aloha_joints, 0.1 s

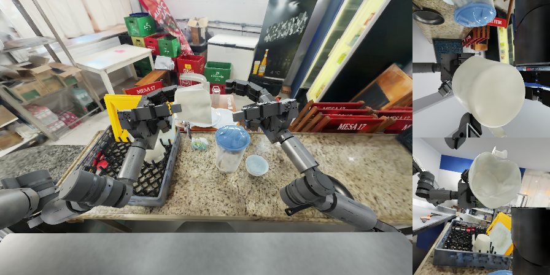R joints 126 -82 25 101 -49 -54 -29, 402 -90 469, -18 98 -8, -81 -11 58, 162, tips -101 3 163, -214 -172 119, -193 -198 119, -51 -80 42, -35 -101 42. L joints -128 -79 -27 120 48 -76 26, 416 89 479, -1 -98 18, 87 -10 -49, 81, tips -105 33 154, -148 132 145, -125 151 147, -47 84 40, -28 103 41. Torso joints 60. Base. Camera 35 1 744, 68 -1 -73, 0 -100 1
[-2.235, -1.386, -0.466, 2.093, 0.834, -1.329, 0.461, 0.48, -0.105, 0.033, 0.154, -0.148, 0.132, 0.145, -0.125, 0.151, 0.147, -0.047, 0.084, 0.040, -0.028, 0.103, 0.041, 2.205, -1.423, 0.434, 1.760, -0.849, -0.936, -0.498, 1.00, -0.101, 0.003, 0.163, -0.214, -0.172, 0.119, -0.193, -0.198, 0.119, -0.051, -0.080, 0.042, -0.035, -0.101, 0.042, 0.060, 0.000, 0.000, 0.000]

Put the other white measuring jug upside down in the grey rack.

[-2.275, -1.306, -0.512, 2.196, 0.735, -1.360, 0.503, 0.43, -0.105, 0.033, 0.154, -0.148, 0.132, 0.145, -0.125, 0.151, 0.147, -0.047, 0.084, 0.040, -0.029, 0.104, 0.040, 2.289, -1.344, 0.445, 1.955, -0.626, -1.063, -0.745, 1.00, -0.101, 0.003, 0.163, -0.213, -0.171, 0.120, -0.193, -0.197, 0.120, -0.051, -0.080, 0.042, -0.035, -0.101, 0.041, 0.060, 0.000, 0.000, 0.001]
